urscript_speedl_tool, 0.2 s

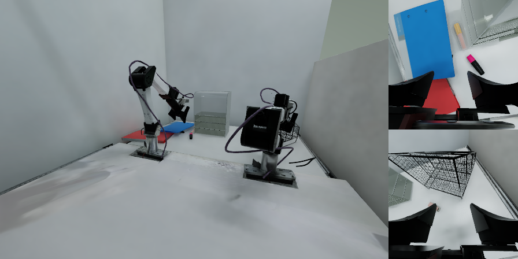R 450 237 831, 49 31 81, 81 19 -56, 90. L -108 273 1158, 38 71 60, 80 8 -60, 90. Camera 399, 0 29 96, 100 0 0

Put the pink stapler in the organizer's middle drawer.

speedl(in_tool([-0.018, -0.030, 0.009, 0.15, -0.22, -0.27]), a=5) # right
rq_move(2) # right
speedl(in_tool([0.000, 0.000, 0.000, 0.00, 0.00, 0.00]), a=5) # left
rq_move(0) # left
